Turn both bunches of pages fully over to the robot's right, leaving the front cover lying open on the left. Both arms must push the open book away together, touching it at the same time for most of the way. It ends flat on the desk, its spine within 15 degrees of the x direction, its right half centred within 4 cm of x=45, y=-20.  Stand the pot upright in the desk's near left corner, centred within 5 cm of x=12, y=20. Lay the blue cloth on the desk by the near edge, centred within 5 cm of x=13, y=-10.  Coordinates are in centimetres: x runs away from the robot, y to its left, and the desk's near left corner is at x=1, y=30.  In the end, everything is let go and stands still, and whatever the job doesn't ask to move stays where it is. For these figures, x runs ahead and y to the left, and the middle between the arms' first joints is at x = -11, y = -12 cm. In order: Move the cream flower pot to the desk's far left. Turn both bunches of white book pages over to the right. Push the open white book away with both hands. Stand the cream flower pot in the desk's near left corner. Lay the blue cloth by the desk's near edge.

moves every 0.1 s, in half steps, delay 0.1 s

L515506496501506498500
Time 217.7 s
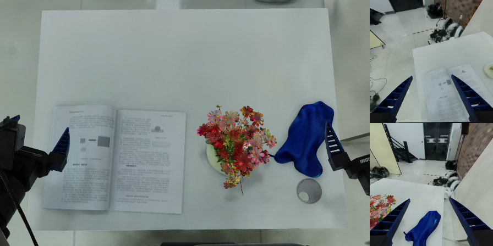C578 R585700304474528593596499527102e574685179 L425704300519558579597502475102e432694190

L530514492503512497500
L563532483504524495500e490478454
L588544477506534492500e481470445
L604556466504542491500
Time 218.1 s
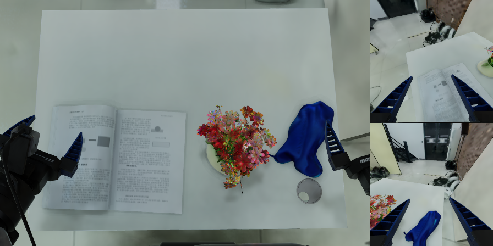C578 R585700304474528593596499527102e574685179 L435708298531554578593501462102e432692186

L610558467504542491500
L612556468505544489500
L614554469508544488500e479494502
L613554470507544490500e474498512
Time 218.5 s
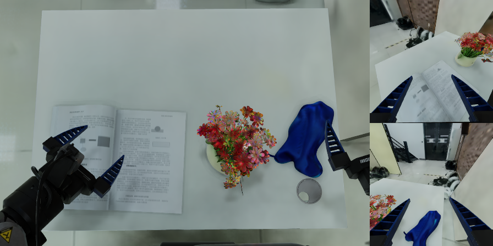C578 R585700304474528593596499527102e574685179 L458719292558547566576499435102e431690182

L615556465504544491500
L615550469507546490500
L616550472508548488500
L608546481508532488500
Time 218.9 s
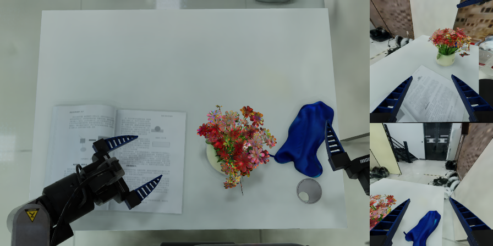C578 R585700304474528593596499527102e574685179 L481730285580540545550500413102e430692188

L600540489506516487500e522518528
L596536493506504487500e528514515
L592536496506500487500
L572524498503498488500
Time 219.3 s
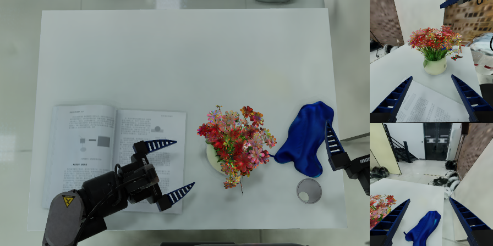C578 R585700304474528593596499527102e574685179 L501739283587530539540501408102e434695194

L547516502502498492500
L521508503e490500508
L509500500e480498506
L502502496
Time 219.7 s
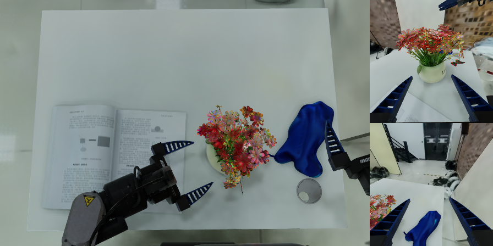C578 R585700304474528593596499527102e574685179 L510742284588526540542500409102e439697196

hold
hold
hold
L516500508
L532500517
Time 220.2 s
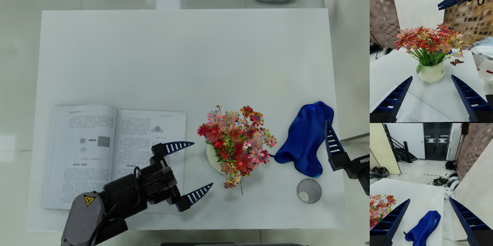C578 R585700304474528593596499527102e574685179 L510742284588526540541501409102e438697197

L556498526
L569498532e503510546
L575496534e498508552
L571500528
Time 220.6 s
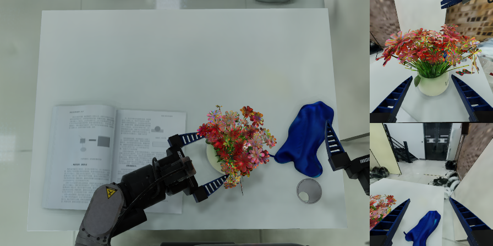C578 R585700304474528593596499527102e574685179 L521742290588526541542501409102e441699203

L555498523
L543496517
L531500514e489500534
L528500511e481498537
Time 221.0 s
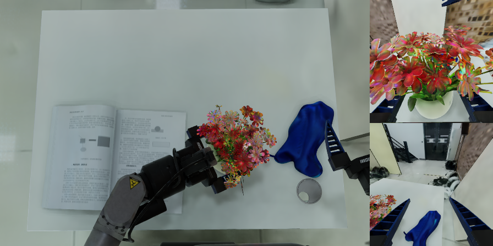C578 R585700304474528593596499527102e574685179 L532741294588526540542501409102e444700210

L514502502
L506500501
hold
hold
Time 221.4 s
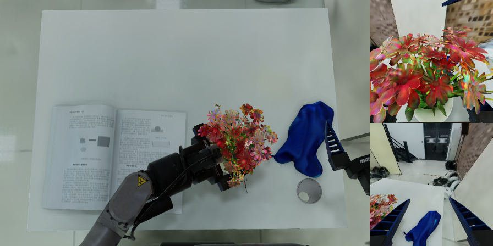C578 R585700304474528593596499527102e574685179 L534742295588526540541501409102e441700214

hold
L500500500498500499460
L500500500498500499460
L501500498500500500460
L499500497500500500460
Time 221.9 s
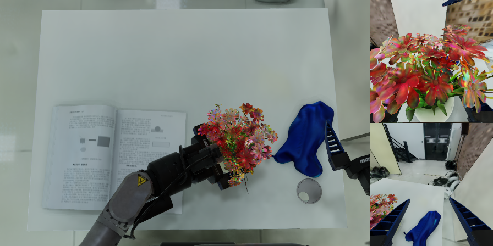C578 R585700304474528593596499527102e574685179 L534741295588526540541500409098e441700214

L499502497500500500460
L500502500
hold
hold
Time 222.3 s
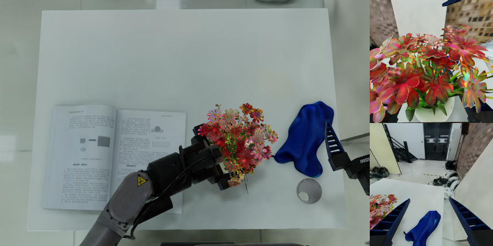C578 R585700304474528593596499527102e574685179 L534741295588526540541501409098e441700214

hold
L498490499
L496478498
L493460501
L489446506e453490511
L483436508e447488515
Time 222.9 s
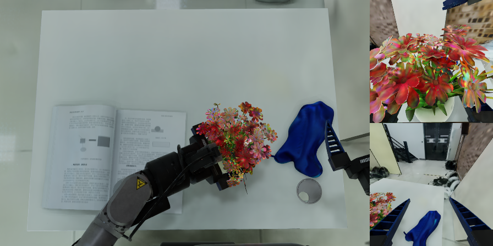C578 R585700304474528593596499527102e574685179 L533737295588526540542499409098e438699214

L483428508
L488438508
L490454508
L495476506
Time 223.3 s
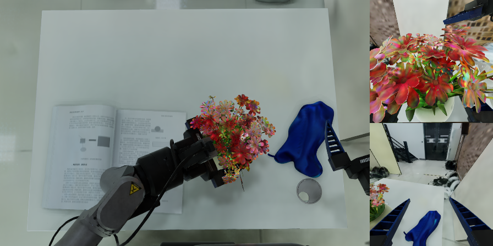C578 R585700304474528593596499527102e574685179 L530726296588526540541500409098e430697215

L498486504
L501492503
L501492503
L501492503
L501492503
L501494503
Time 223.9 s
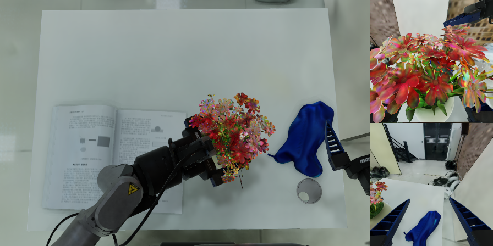C578 R585700304474528593596499527102e574685179 L529724296588526540541500409098e429697215

L499496502
hold
hold
hold
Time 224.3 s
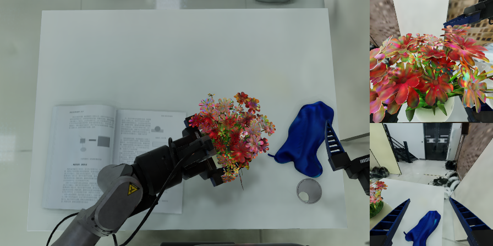C578 R585700304474528593596499527102e574685179 L529724297588526540541500409098e429697215

hold
L487500509500496500490
L473500521500492500490
L441500541500482500490
L419500557498474499490
L404502566497470501490
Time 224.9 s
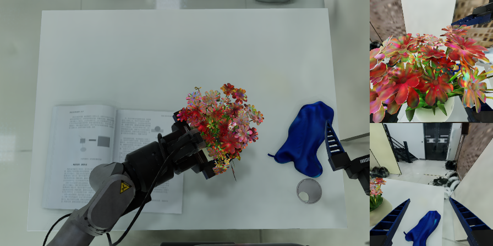C578 R585700304474528593596499527102e574685179 L521723303584525548549501413098e427696214

L401500567499470502490
L398500568502470501490
L398502568500470500490
L397506565497470501490
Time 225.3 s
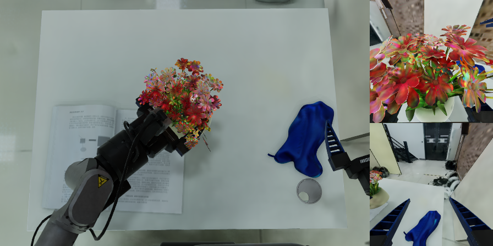C578 R585700304474528593596499527102e574685179 L501722317572525565567500426098e425695212

L396504564499470502490e508502497
L394504563500470500490e509504500
L396506562500470500490
L395504562500470500490
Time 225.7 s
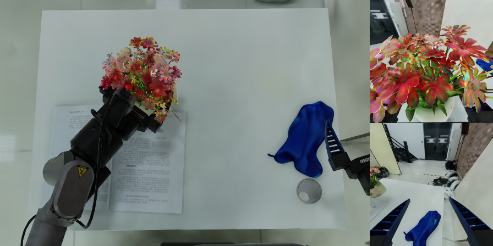C578 R585700304474528593596499527102e574685179 L479723331556526579582500442098e425695212

L395502560500472500490
L394504559500472500490
L394504559500472500490
L394504559500472500490
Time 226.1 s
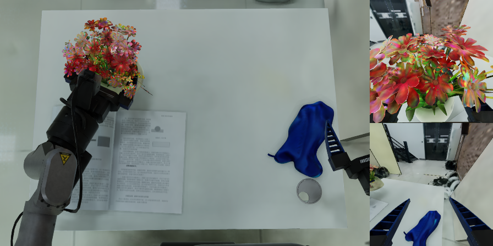C578 R585700304474528593596499527102e574685179 L457724343538526589592500460098e425695216

L392504558500472500490
L393504556500472500490
L393504556500472500490
L395504555500472500490
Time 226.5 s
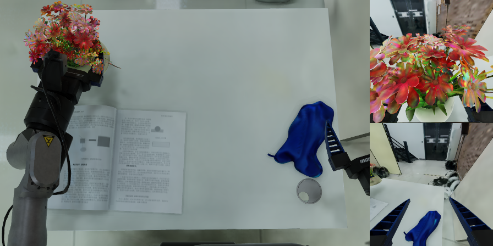C578 R585700304474528593596499527102e574685179 L434725355519526595598500480098e426695224

L398504554500472500490
L424520542500478500490
L449534529500486500490
L478552514
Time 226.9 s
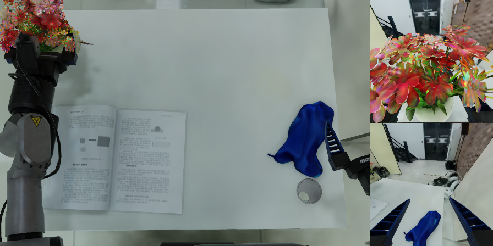C578 R585700304474528593596499527102e574685179 L416727365502525597600499498098e425692234

L495558502494496504490
L503542499499504502490
L502528501504506502490e448444546
L497526503506506505490e469452549
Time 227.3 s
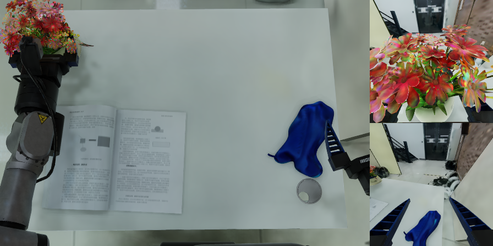C578 R585700304474528593596499527102e574685179 L414736366499528596600498502098e419687239

L504532500504508506490e492472541
L501526498501506507490
L499510502
L500504500
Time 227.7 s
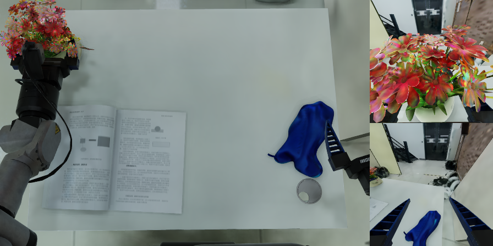C578 R585700304474528593596499527102e574685179 L414741366501526597600499500098e416681246

hold
hold
hold
R487504499498494499500 L500502500499500502514
R476508495495488496500 L500502500499500502505
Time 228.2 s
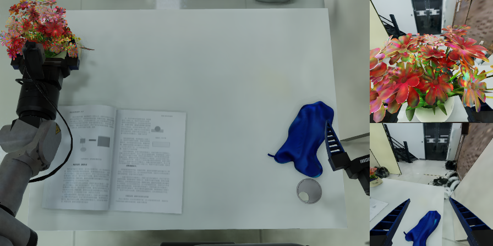C578 R585700304473528592596499528102e575684179 L414741366501526597600500499098e416681246

R447516491491474491500e561476493
R424522489488462488500e580470499
R405532481483454485500 L499500482
R396532481483450485500 L500500467
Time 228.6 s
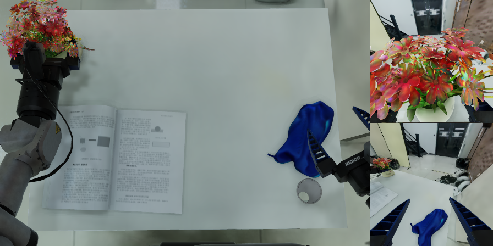C578 R573704302457537583588496547102e586681180 L414741365501526597600501499102e416682245

R394528482483448484500 L492502435
R396528483483448484500 L493500411
R396528483483448484500 L491504395
R396530483483448484500 L493502396
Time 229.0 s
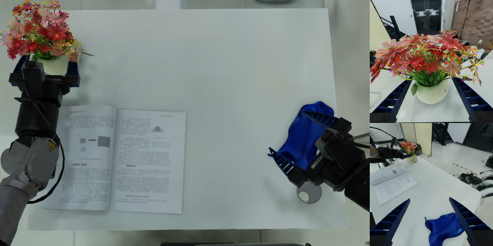C578 R551711298437553556564495577102e598681193 L414740352501525597600501499102e411685229

R396530483485448484500 L496496388489508499460
R398532482485448484500 L500492381479516502460
R397536479491466491500 L495482377476520504460e490476374
R395536478498484499500e481514537 L504482376472522503460e523488374
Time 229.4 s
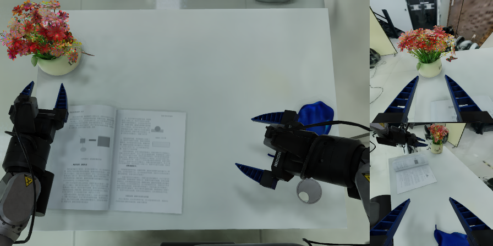C578 R530718293429565526534500594102e603682214 L414738330507533594600502492062e405682207

R432522480498494504500e495504511 L508482407479518502460e538504399
R438524478499494502500 L512484378475524502461e524480386
R417536475501494503500 L515484348469530501476e511452375
R391542463499490506500 L515492344476526500494e529462370
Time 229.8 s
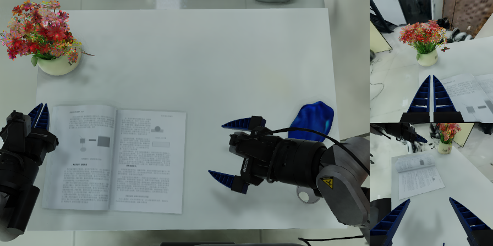C578 R515725290427565522529500596102e599685218 L414737316514544589599502483003e398673197

R436526477498494504500 L513496367485520500500e563500373
R435524479499494502500 L503514374495514502500e624554365
R414538476502494501500 L498520365502512501500e671582358
R391542463500492504500 L478544327497508503500e678564366
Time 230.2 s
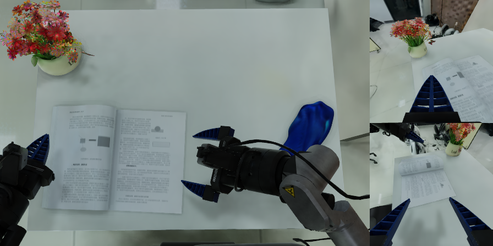C578 R499732285426564519525500597102e589691218 L419734296528546584595500468000e401666182

R397544466500492504500 L465550321497502503500e644524403
R401544466498492504500 L477532358503502499500
R424546474498494504500 L491530390503504497500
R444546483 L493536404501504498500
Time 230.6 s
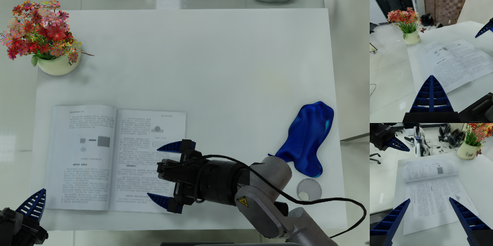C578 R479741279423562516520500598102e577695218 L416742264533546583593501463000e426673164

R466554493e490502522 L496548441
R473556496e497498530 L495560472
R486550498 L501550494
R491538496 L504540502
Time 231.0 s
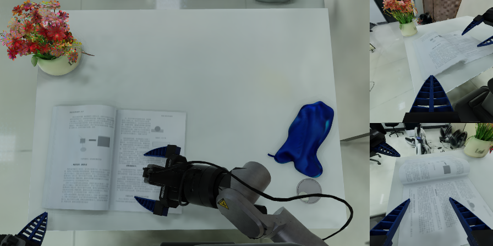C578 R472752277422561515519500598102e574696221 L415752253534546582592501461000e430676165

R492516498 L503520503
R496506498e505498513 L504506502
Re506498511
hold
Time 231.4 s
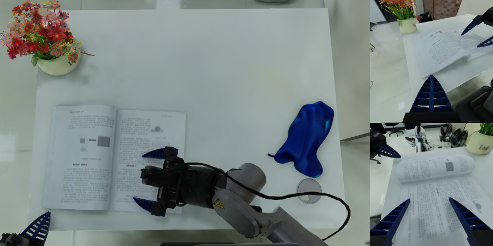C578 R471755277422561515519501598102e573696222 L415756253534546582592500462000e430679168

hold
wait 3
L502504501
L502508501
R500502500 L502508501
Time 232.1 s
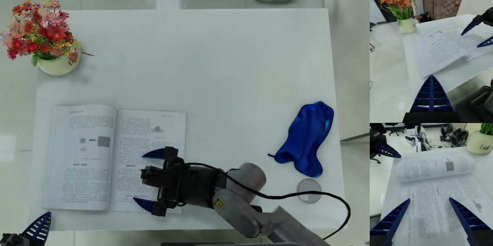C578 R471755277422561515519500598102e574696223 L415757253534546582592501461000e430679168

Re512496517 L500508500
Re515494520 L499508502
R500502500 L499510502
L502506501
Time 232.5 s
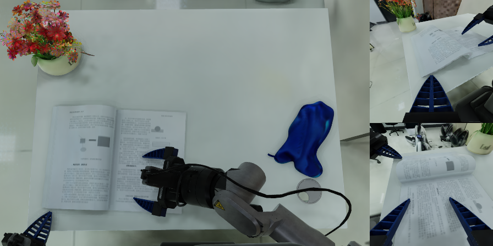C578 R471755277423562515519500598102e575695225 L415758254534546582592501461000e430680169

R498504499 L502506501
R500508500 L500508500e489500504
R499508497e510496518 L500508500e487498505
R498506499e511494520 L499510497
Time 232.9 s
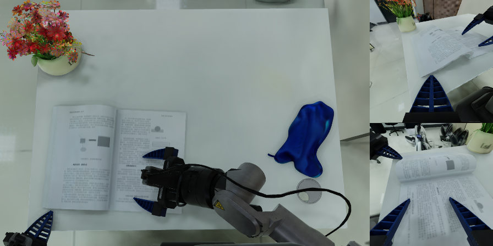C578 R471756277422561515519501598102e575695225 L415759254534545583592500462000e429680170

R501506498 L499512497
R501504498 L499514497
L498514495
L499514493
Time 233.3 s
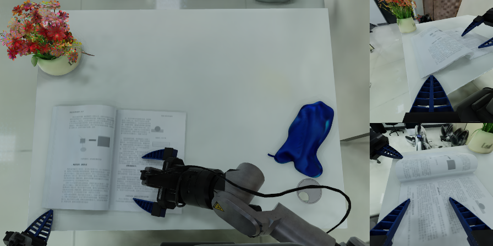C578 R470757277422561515519500598102e576695227 L415759255535544583592500461000e428681171

L499514493
L499514493
L499514493
L499514493
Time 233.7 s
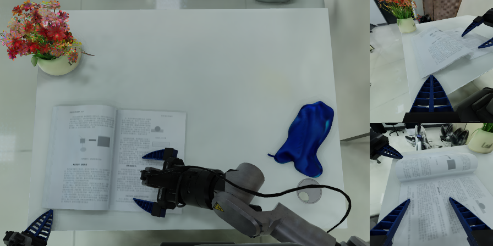C578 R470757277422561515519500598102e576694227 L415759255535543583592500461000e428681171

L499514493
L499514493
L499514493
L499514493
L499514493
L499514493
L499514493
L499512493
R500502500 L498508495
R500504500 L499506497
R500506500 L499504497
R498506499e505496513 L499502497
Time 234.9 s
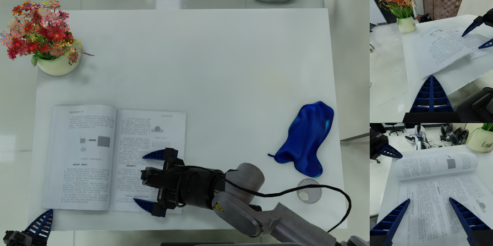C578 R470758277423561515519501598102e576694227 L415759255534544583592500462000e428680171

R498506499e504496515 L501498498
R501508498 L500496500
R503510499 L499494502
R503512497 L498498504
